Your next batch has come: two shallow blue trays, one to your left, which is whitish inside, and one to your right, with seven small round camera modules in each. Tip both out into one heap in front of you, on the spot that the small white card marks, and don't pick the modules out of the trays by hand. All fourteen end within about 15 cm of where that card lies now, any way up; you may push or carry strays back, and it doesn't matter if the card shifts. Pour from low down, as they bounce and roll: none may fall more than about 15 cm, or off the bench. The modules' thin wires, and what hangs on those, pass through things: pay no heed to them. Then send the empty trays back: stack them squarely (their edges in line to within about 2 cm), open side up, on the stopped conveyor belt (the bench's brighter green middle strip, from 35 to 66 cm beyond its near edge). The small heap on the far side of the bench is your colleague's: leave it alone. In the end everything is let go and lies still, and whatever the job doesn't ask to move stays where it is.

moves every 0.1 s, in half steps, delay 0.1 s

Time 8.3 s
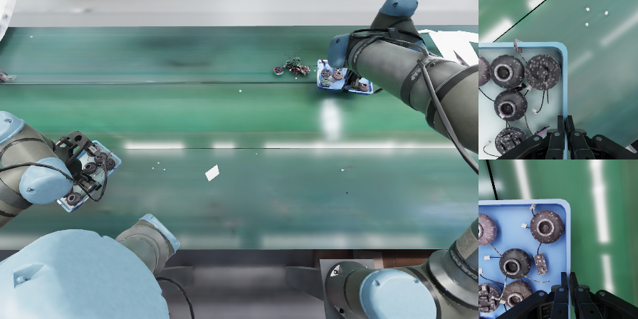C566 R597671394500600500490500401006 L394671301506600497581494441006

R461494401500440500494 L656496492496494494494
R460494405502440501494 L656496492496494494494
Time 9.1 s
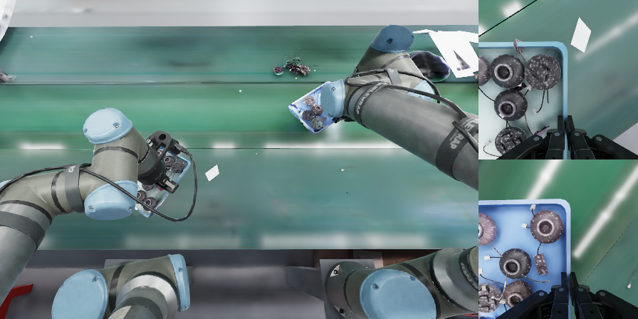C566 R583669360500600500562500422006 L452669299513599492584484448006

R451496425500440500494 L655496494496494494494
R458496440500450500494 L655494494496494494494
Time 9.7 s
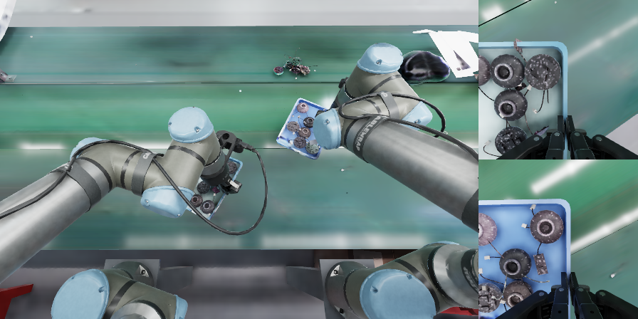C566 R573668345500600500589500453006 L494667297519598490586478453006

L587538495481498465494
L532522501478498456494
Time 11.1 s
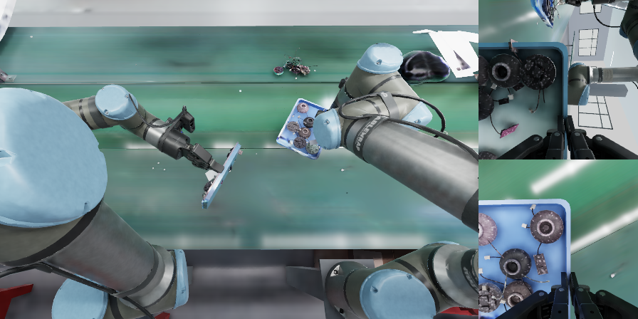C566 R573668345500600500589500453006 L487650308588513454512401494006

L461498520482500466494
L463502519482500468494
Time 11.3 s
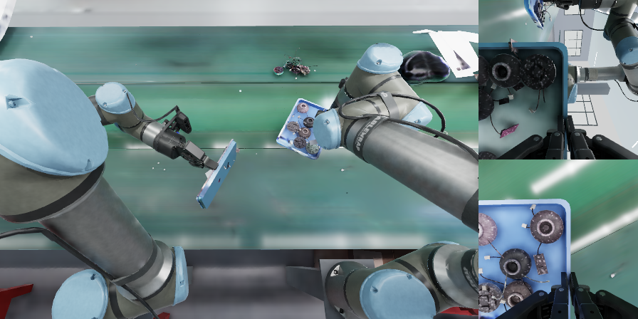C566 R573668345500600500589500453006 L483650310589501454501400499006

L463504521484500467494
L466490518482500468494
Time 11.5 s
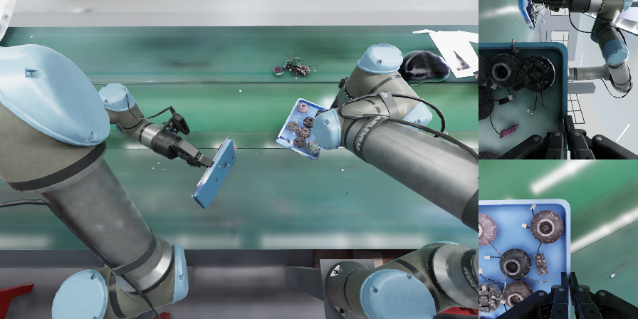C566 R573668345500600500589500453006 L480650312588489454490401505006

L467474514484500469494
L475454510485500471494
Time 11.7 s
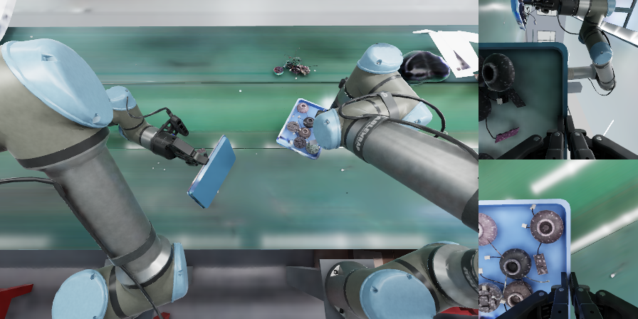C566 R573668345500600500589500453006 L477649313587477455480403510006

L480444510486500474494
L490460505491500484494
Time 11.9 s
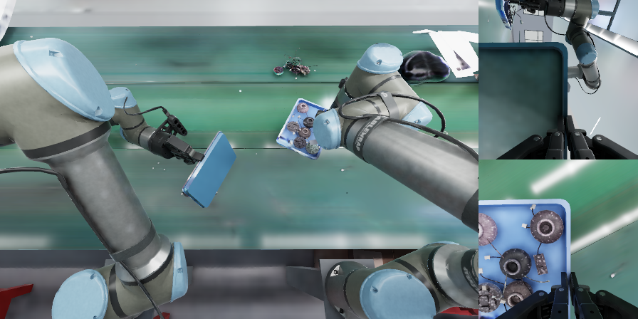C566 R573668345500600500589500453006 L474644314584468457471405514006

L497484501496500494494
hold
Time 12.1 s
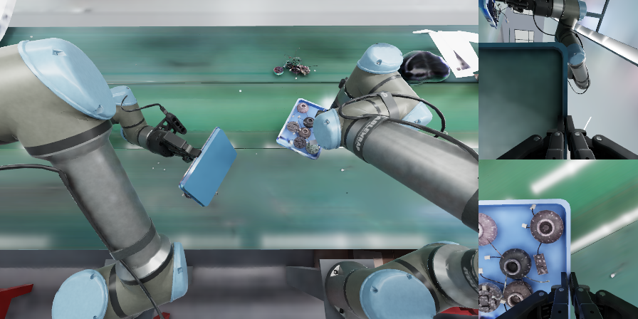C566 R573668345500600500589500453006 L473640315582462458467407517006

hold
hold
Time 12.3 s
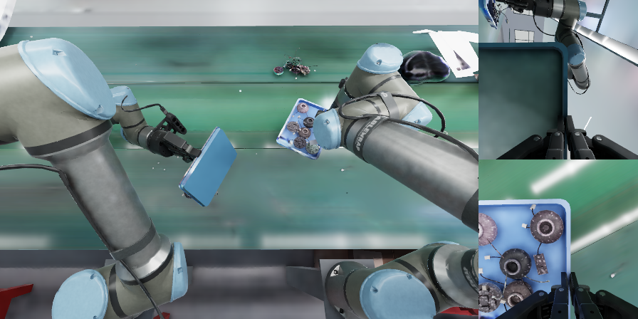C566 R573668345500600500589500453006 L474641315583462458467407517006

hold
L506486496507502511494
L513470494511502523494
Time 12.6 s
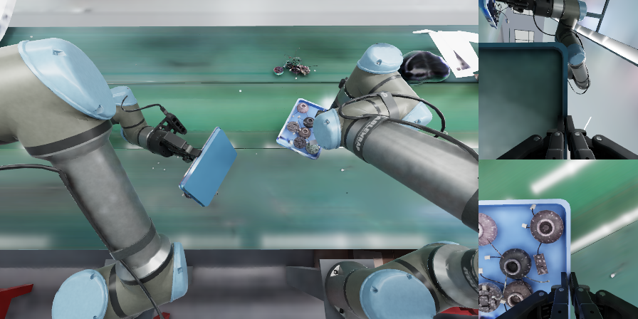C566 R573668345500600500589500453006 L474640315583463458467407517006

L517464506517498540494
L519472519518496549494
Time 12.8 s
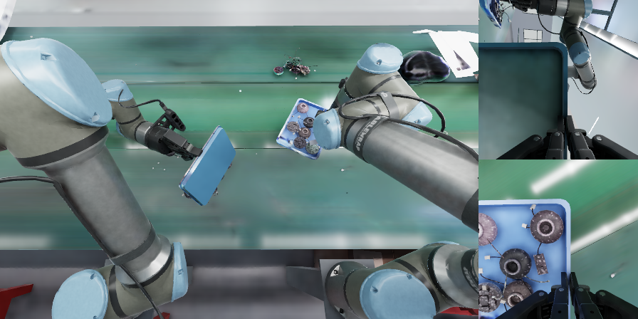C566 R573668345500600500589500453006 L475637314585472456476404513006

L511494546518492555494
L507514564516490557494
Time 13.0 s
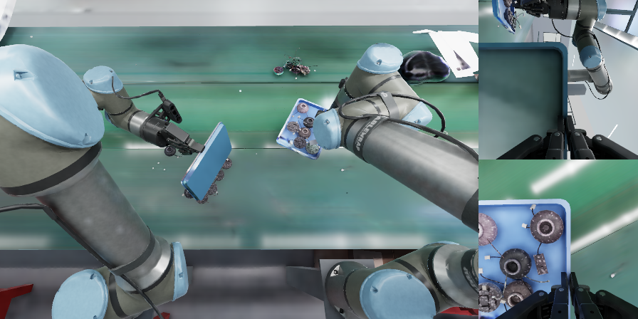C566 R573668345500600500589500453006 L477635317589490456492401507006

L504528578516488557494
L503532580514488556494
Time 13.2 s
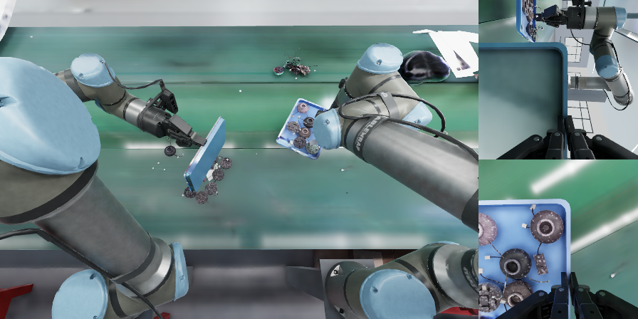C566 R573668345500600500589500453006 L477637323591509459510401502006

L501536581514488556494
L498538582513488558494
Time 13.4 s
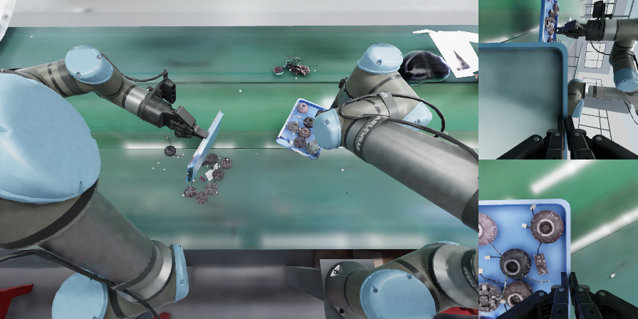C566 R573668345500600500589500453006 L477641330589527463528404498006

L499540580513488558494
L498544582513488558494
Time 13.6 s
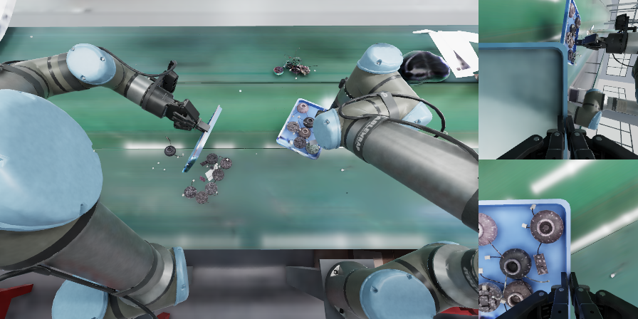C566 R573668345500600500589500453006 L477644338584545468546411495006

L495548583514488556494
L493548585514488556494
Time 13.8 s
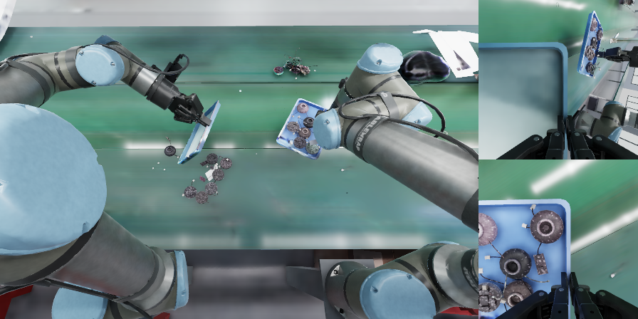C566 R573668345500600500589500453006 L477649346575561474562421494006

L488552585514488556494
L488556587513488558494
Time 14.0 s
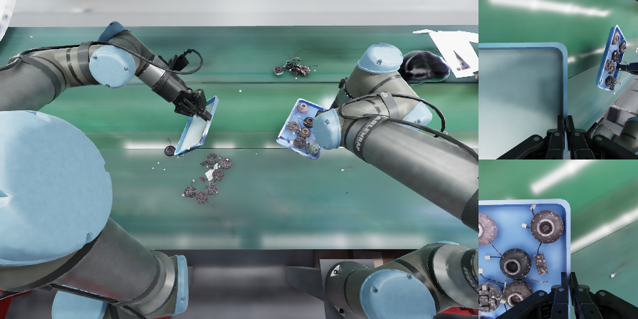C566 R573668345500600500589500453006 L476653353563574479575434493006

L483558589513488558494
L483558589514488556494
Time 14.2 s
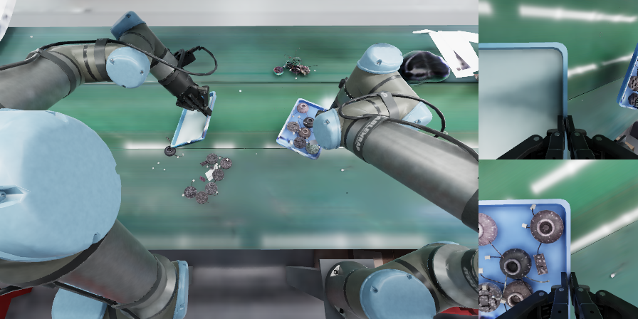C566 R573668345500600500589500453006 L475658361549586485586450494006

L478560592514488556494
L476562591514488556494
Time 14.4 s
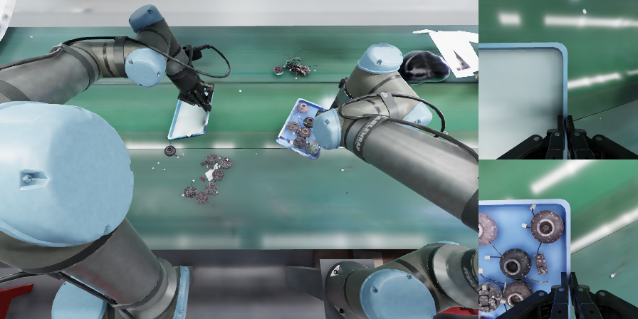C566 R573668345500600500589500453006 L473664370533594491594466495006

L474570584513490552494
L476578572511490546494
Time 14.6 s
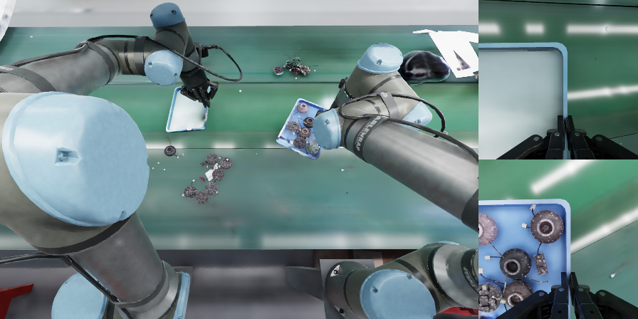C566 R573668345500600500589500453006 L471670378516599496599484498006

R476500479499500497494 L487582542505494527494
R452498457498500495494 L495580519502498511494
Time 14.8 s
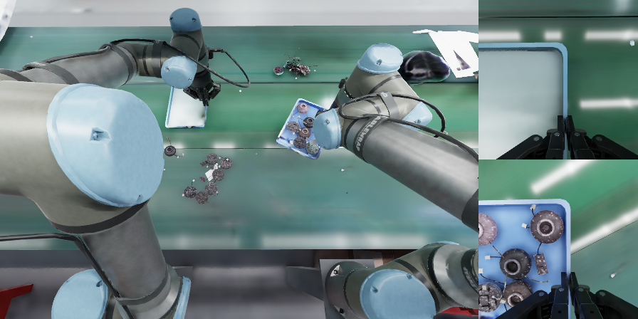C566 R572668345500600500588500453006 L469677384502600499600498500006

R416496425495500490494 L499560502
R400494413494500487494 L500542500
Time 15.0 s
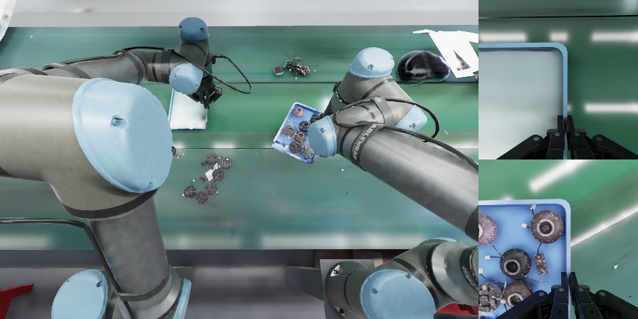C566 R567668340502600498588497453006 L468684386500600500600500501006

R387496402494500487494 L498520499500500500520
R385494401494500487494 L498510499500500500520
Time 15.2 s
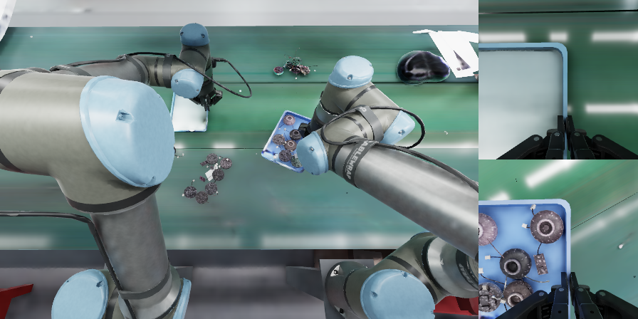C566 R557668332507600496588492454006 L469687386500600500600500500006

R385496401494500487494 L498504499500500500520
R385494401494498487494 L498502499500500500511
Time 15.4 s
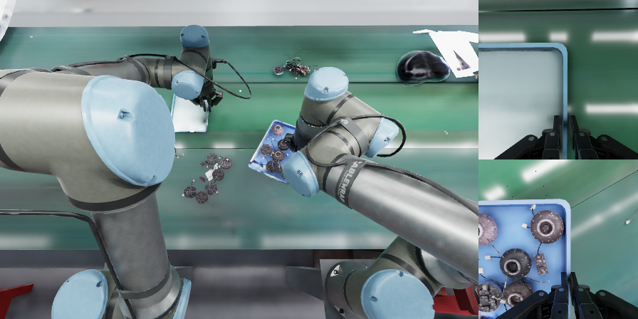C566 R547668322511599494588488454006 L469687386500600500600500500021

R385496401494500487494 L498472499
R385494401494500487494 L498442499
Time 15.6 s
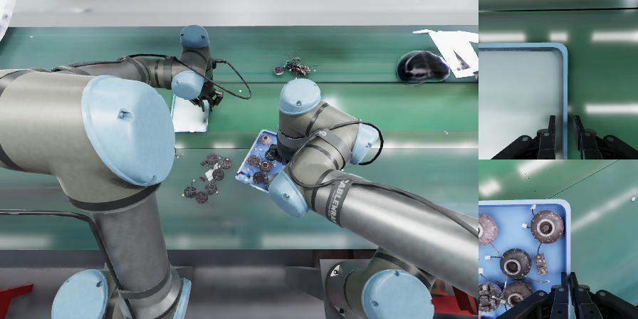C566 R536667313515599492587483454006 L468687385500600500600500500026

R409510427488500474494 L481400493501498498500
R436528447479500463494 L462384486502498494500
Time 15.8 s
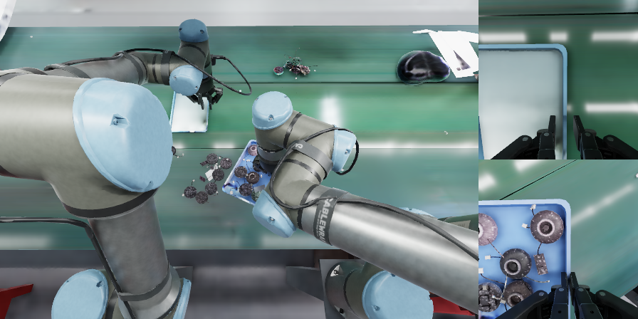C566 R526667304520597490586477455006 L468681385500600500600500500026

R464510481476500455494 L431384473506498489500
R474482495476500455494 L413400464509500488500
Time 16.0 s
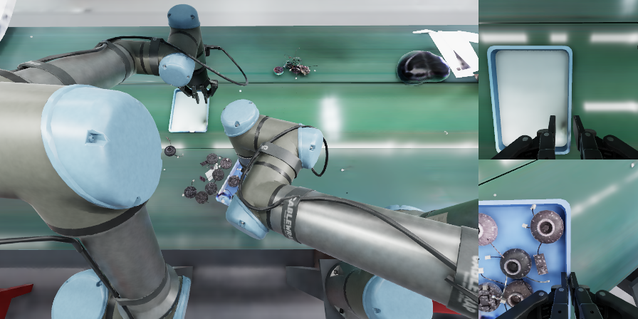C566 R521670300533593483582463457006 L464670384502600501600498501026

R474450512475500453494 L398408459509498486500
R469444516472500447494 L398408459509498486500
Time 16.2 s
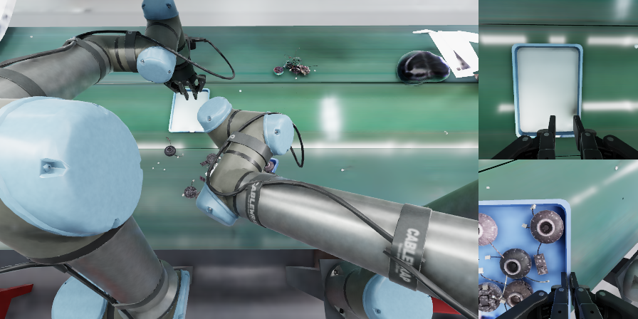C566 R519667300546585476576448461006 L455661380506600504600494501026

R458440521471500445494 L399408457507498486500
R455444524471500445494 L400408458509500486500
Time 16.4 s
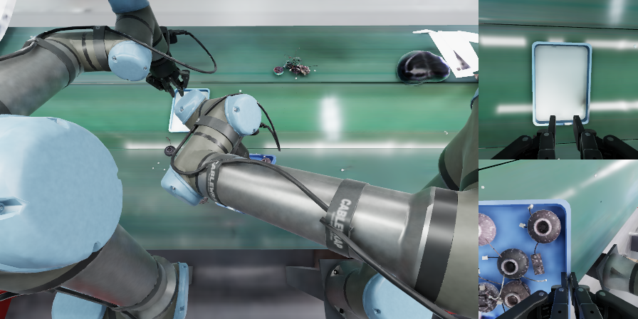C566 R516662302560573468565432466006 L446653376511599506599489502026

R448450526473500446494 L399408457507498486500
R446456527473500446494 L399410457509498486500
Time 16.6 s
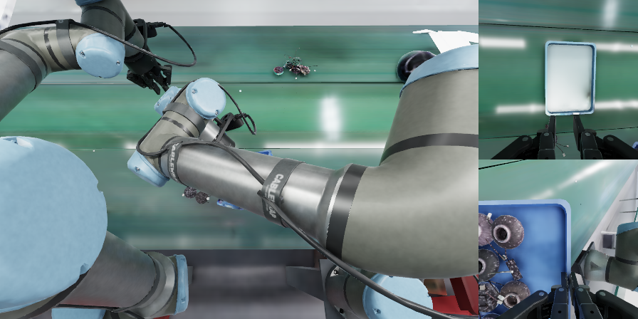C566 R512656304572558462551419473006 L436645373515598509599485502026

R442466530473500446494 L399410457507498486500
R442470532471500445494 L400408458509498486500
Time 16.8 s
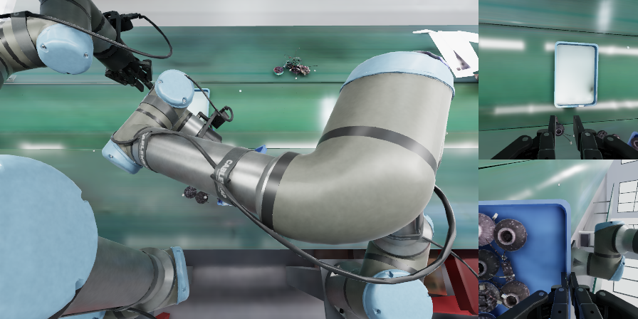C566 R507652307581541458536409481006 L427636368519597512598480502026

R445480529475500453494 L398408459510498484500
R453488525477500458494 L398408459509498486500
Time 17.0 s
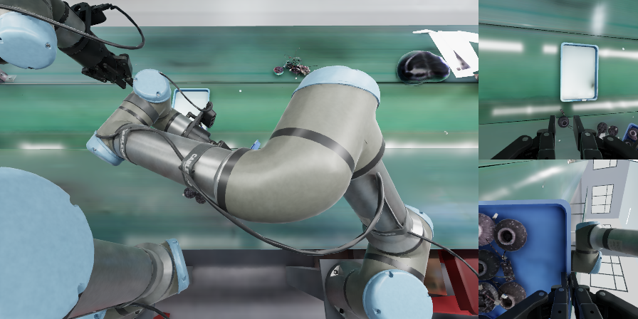C566 R502650310586522455520402490006 L418628365524596514597475502026

R458496521481500463494 L398408459509498486500
R461498520482500466494 L400408458509498486500
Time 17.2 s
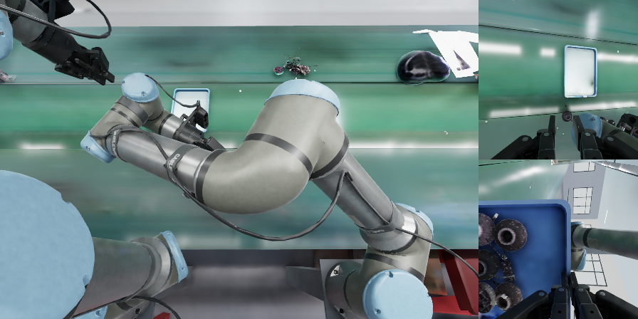C566 R497649312588507454507400497006 L408620361528594517596471502026

R462500518484500469494 L400408458509498486500
R462502518484500469494 L400408460509500486500
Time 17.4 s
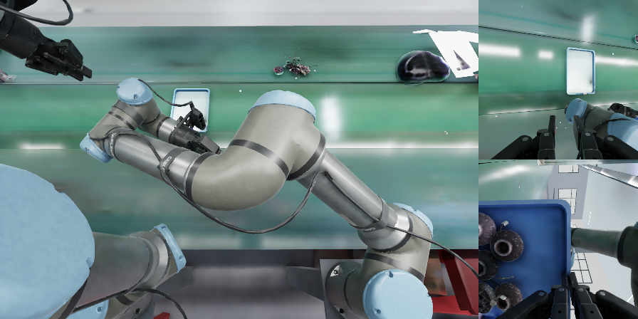C566 R494649314589495454496400502006 L399611357533592520594466502026

R464494517484500469494 L417424466506500489500
R466482518484500469494 L431438473506500489500
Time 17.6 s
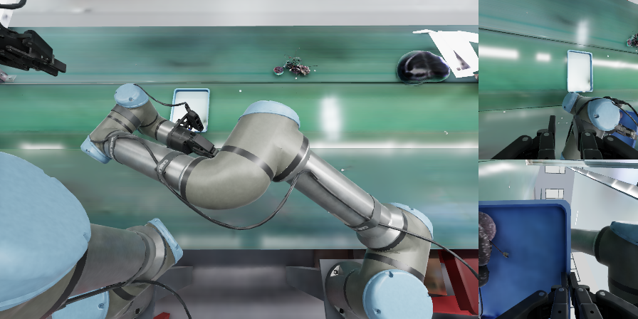C566 R490648315587484454486401508006 L390603353536590522593463501026

R472462513485500471494 L465470485502498494500
R477450511487500472494 L485486495
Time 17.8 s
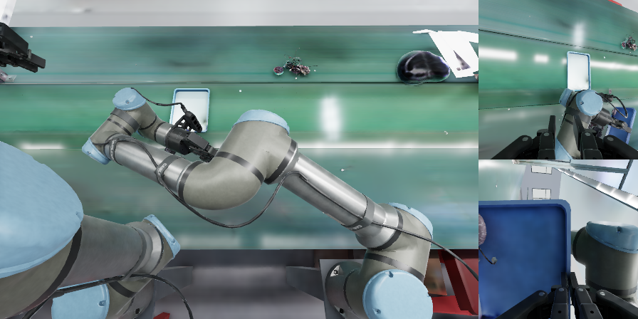C566 R487646317585473455476404513006 L384598351539589524592460500026

R488464504491500484494
R495486502496500492494
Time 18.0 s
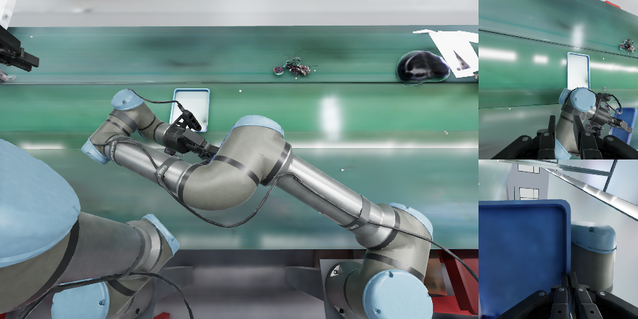C566 R486642318583464457468407517006 L383598350539589524591459501026

hold
hold
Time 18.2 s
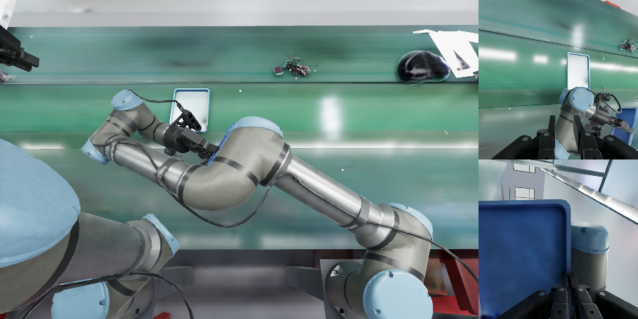C566 R485641318582462457466407518006 L383598350539589524591459501026

hold
hold
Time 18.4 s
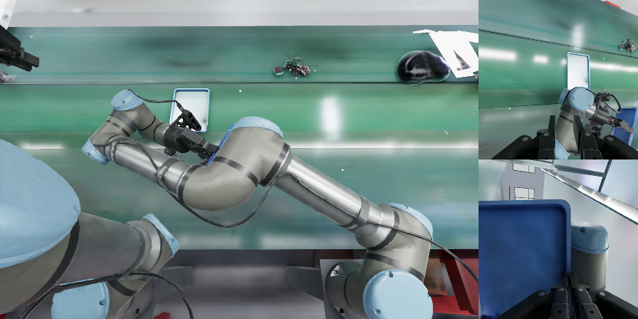C566 R485641318582462457466407518006 L383598350539589524591459501026

R508484496506500513494
R513468494512500526494
R516462508520496545494
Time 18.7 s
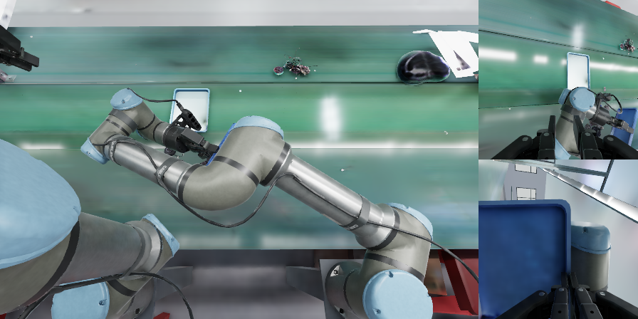C566 R486640318583466456470406516006 L383597350539589524591459501026

R513470524521494554494
R503494552519492560494
